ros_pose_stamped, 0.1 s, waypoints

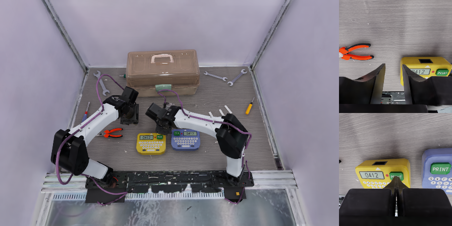R 225 40 87, 36 15 -92, -14 -97 -21, 0. L 271 192 109, 35 -1 -93, -1 -100 0, 36. Camera -171 -9 972, 50 1 -87, -1 -100 -1
right_pose: {position: {x: 0.2249, y: 0.0397, z: 0.0870}, orientation: {x: -0.976, y: 0.086, z: -0.176, w: 0.091}}
right_gripper: {position: 0.0000}
left_pose: {position: {x: 0.2715, y: 0.1919, z: 0.1086}, orientation: {x: 0.984, y: -0.004, z: 0.180, w: 0.003}}
left_gripper: {position: 0.0360}

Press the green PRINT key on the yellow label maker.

right_pose: {position: {x: 0.2204, y: 0.0437, z: 0.0868}, orientation: {x: -0.977, y: 0.090, z: -0.170, w: 0.095}}
left_pose: {position: {x: 0.2708, y: 0.1926, z: 0.1084}, orientation: {x: 0.983, y: 0.001, z: 0.181, w: -0.003}}
left_gripper: {position: 0.0364}
